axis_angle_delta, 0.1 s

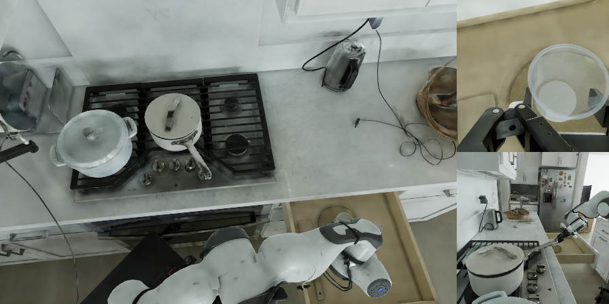R 679 -306 -91, 57 38 -73, 52 -86 -4, 62. Camera 195 -135 1050, 35 29 -89, 64 -77 0

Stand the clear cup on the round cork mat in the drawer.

position: 1.6 -0.9 -1.4; rotation: -0.34 -0.90 -0.26 2.4; gripper: 6.2
